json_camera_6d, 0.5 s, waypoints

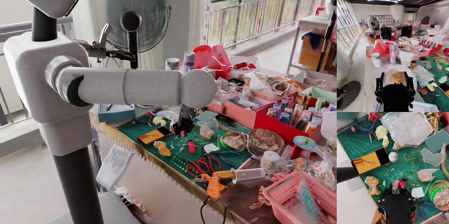R 59 97 1109, -7 69 72, 96 -15 23, 21. L -195 -296 1368, 90 4 43, 36 49 -79, 70. Camera 713, 0 -86 -51
{"right": {"position": [0.059, 0.097, 1.109], "rotation": [-0.266, -0.713, 0.649, 0.962, -0.147, 0.232], "gripper": 0.021}, "left": {"position": [-0.195, -0.296, 1.368], "rotation": [0.242, -0.870, -0.430, 0.356, 0.492, -0.794], "gripper": 0.070}}

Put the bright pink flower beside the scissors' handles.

{"right": {"position": [0.042, 0.139, 1.025], "rotation": [-0.321, -0.703, 0.635, 0.942, -0.169, 0.289], "gripper": 0.000}, "left": {"position": [-0.195, -0.296, 1.368], "rotation": [0.242, -0.870, -0.430, 0.356, 0.492, -0.794], "gripper": 0.070}}
